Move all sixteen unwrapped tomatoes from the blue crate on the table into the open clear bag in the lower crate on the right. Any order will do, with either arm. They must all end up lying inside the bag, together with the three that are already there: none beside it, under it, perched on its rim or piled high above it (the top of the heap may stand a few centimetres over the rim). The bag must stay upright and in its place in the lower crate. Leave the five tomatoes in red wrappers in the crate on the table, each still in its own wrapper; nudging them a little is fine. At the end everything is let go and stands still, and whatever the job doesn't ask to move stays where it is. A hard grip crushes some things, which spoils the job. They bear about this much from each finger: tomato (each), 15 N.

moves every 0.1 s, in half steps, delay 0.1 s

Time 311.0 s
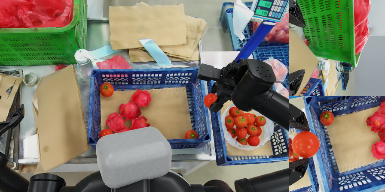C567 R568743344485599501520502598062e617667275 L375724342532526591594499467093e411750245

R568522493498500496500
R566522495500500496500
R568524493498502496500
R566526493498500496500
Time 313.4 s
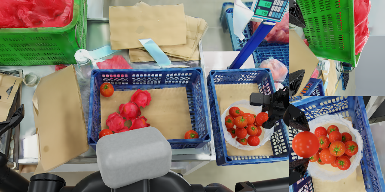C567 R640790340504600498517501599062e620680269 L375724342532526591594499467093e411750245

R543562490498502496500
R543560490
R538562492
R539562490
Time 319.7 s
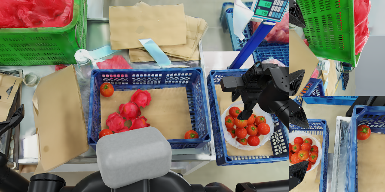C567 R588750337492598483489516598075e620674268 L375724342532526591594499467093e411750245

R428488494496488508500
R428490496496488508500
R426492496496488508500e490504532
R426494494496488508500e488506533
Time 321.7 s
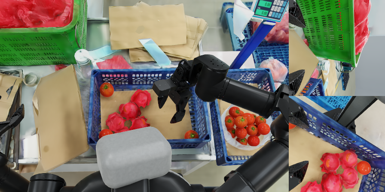C567 R515751330471589463447517583075e600678303 L375724342532526591594499467093e411750245

R428514492498492510500
R428516490498492510500
R428516490496490510500
R428518492496492510500
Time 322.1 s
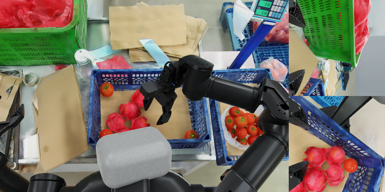C567 R501754329468586460440515579075e592682309 L375724342532526591594499467093e411750245

R428520492498492510500
R428520490498492508500e455540524
R428522490498494508500e453544522
R428524490498494510500
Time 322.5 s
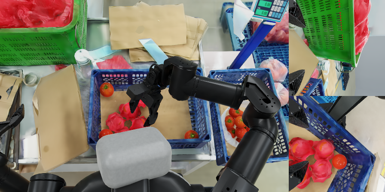C567 R487757327465583457436512576075e583688314 L375724342532526591594499467093e411750245

R430526493498494510500
R432526493498494508500
R434528491498494508500
R460518494
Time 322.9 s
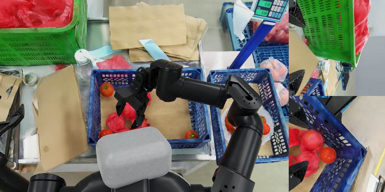C567 R473762326462581455431508572075e574693318 L375724342532526591594499467093e411750245

R468520494
R464520498500498502500
R462522492498496504500
R474518495e478526499
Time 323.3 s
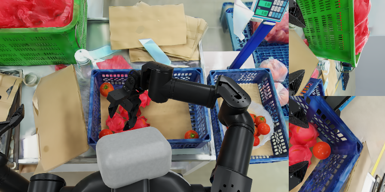C567 R466765325461580454430507571075e568697319 L375724342532526591594499467093e411750245

R480516497
R480510497
R482510497
R484510499
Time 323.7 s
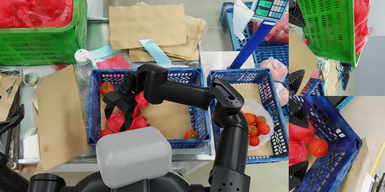C567 R463768325461579453430507571075e564699319 L375724342532526591594499467093e411750245

R486510497
R488512497
R488512497
R492508498
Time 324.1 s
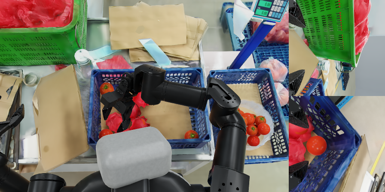C567 R461769324461579453430507571075e563700319 L375724342532526591594499467093e411750245

R496504500
hold
hold
hold
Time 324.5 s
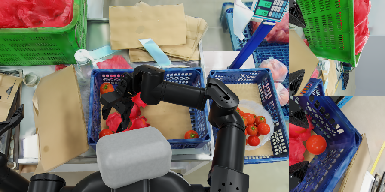C567 R460770324461579453430507571075e561701319 L375724342532526591594499467093e411750245

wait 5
R493518490
R483538479
R483542473
R487534477
R489528483
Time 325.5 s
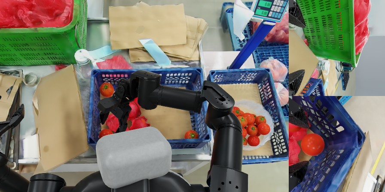C567 R457777321461579453430507571075e559704318 L375724342532526591594499467093e411750245

R489524485
R493514490
R494512492
R494512494
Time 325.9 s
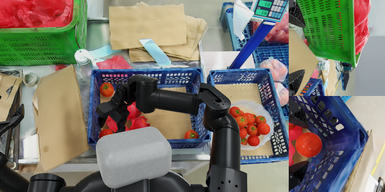C567 R455780318461579453430507571075e558706318 L375724342532526591594499467093e411750245

R496512494
R496510494500500500495
R494510494500500500495
R496508494500500500494
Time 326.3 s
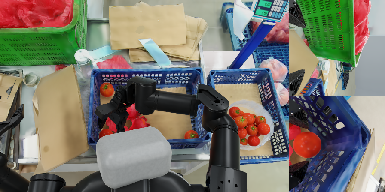C567 R454782317461579453430507571073e557708317 L375724342532526591594499467093e411750245

R496508496500500500494e498514494
R496508496500500500494e498514494
R496504496500500500494
R500500500500500500494
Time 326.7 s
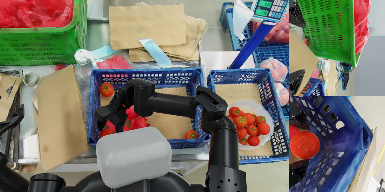C567 R454784316461579453430507571066e556709316 L375724342532526591594499467093e411750245

R500498500500500500494
hold
hold
R502482502
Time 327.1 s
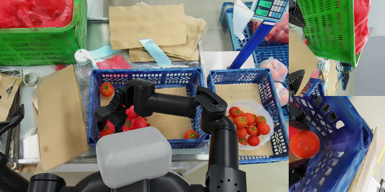C567 R454784316461579453430507571064e557709317 L375724342532526591594499467093e411750245

R504464504500500500507
R506440506
R508428508
R527414513
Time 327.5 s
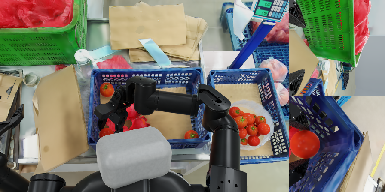C567 R455775317462580453430508571064e560705318 L375724342532526591594499467093e411750245

R549406518504500500500
R569408523506502498500
R577410522506500496500e569460491
R581418522508500496500e567466485
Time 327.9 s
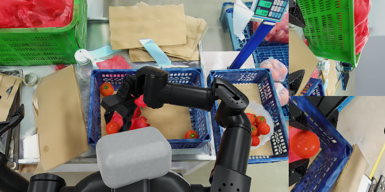C567 R469758320464581455430508571064e571696318 L375724342532526591594499467093e411750245

R579422522508502496500
R577436520508502496500
R569444517506502496500
R565454513504500496500
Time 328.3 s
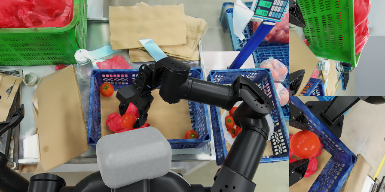C567 R484745324466584459431507572064e583689314 L375724342532526591594499467093e411750245

R561458513506500498500
R561464513506500498500
R564466511506500496500
R563468513506502496500
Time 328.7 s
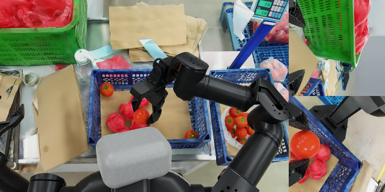C567 R497739326468587462431507572064e592685309 L375724342532526591594499467093e411750245

R565470513506502496500
R567474513506502496500
R567476513506502496500
R568480511506500496500
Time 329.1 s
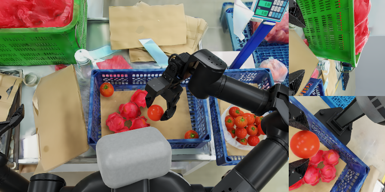C567 R511734328470589465432506573064e600681303 L375724342532526591594499467093e411750245

R570482511506500496500
R570486511506502496500
R572490512506502494500
R572494510506502494500
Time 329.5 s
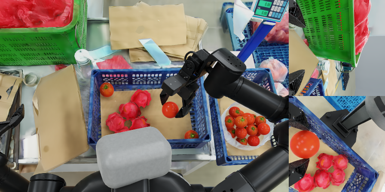C567 R525731330473591468433506574064e607679295 L375724342532526591594499467093e411750245

R572496510506502496500
R572500510506502496500
R572506510506504496500
R572510508506502496500
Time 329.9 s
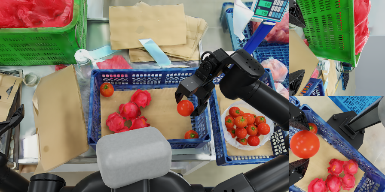C567 R539732332475593473433504574064e613678287 L375724342532526591594499467093e411750245

R572514506504502494500e522490457
R572518506504504494500
R572520508506504496500
R570524505506502496500
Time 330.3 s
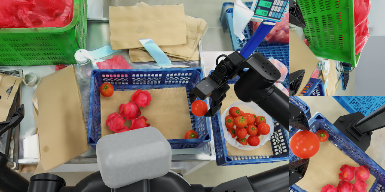C567 R553735333478595477434503575064e617677279 L375724342532526591594499467093e411750245

R568528503504502496500
R564532501504502496500
R564534503504504496500
R564538501504504496500
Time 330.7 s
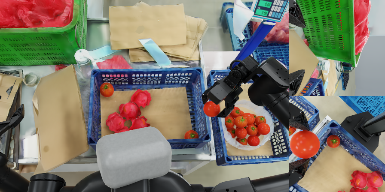C567 R566741334481596481434502575064e619678272 L375724342532526591594499467093e411750245

R562538501504504496500
R560542499504502494500
R560544499504502494500
R558546497
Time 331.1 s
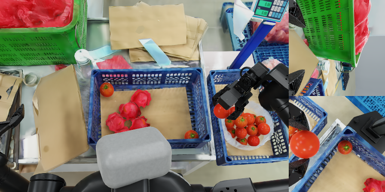C567 R578749335484598485435501576064e621678267 L375724342532526591594499467093e411750245

R556548497502504496500
R554550497504504496500
R552552497504502496500
R552554497504502496500
